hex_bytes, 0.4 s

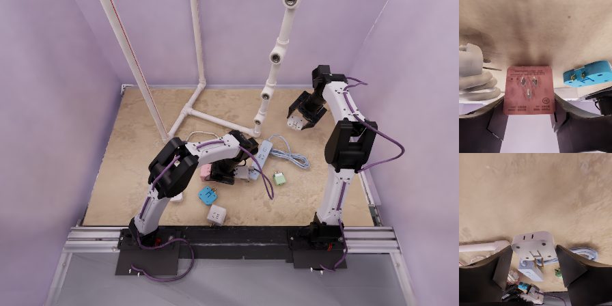R 292 752 570, -9 97 23, 74 22 -64, 71. L -79 818 359, -37 93 2, -8 -1 -100, 60. Camera 855, 0 88 48, 100 0 0

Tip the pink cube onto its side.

800800800800800800A918167F68177FA8148030E2
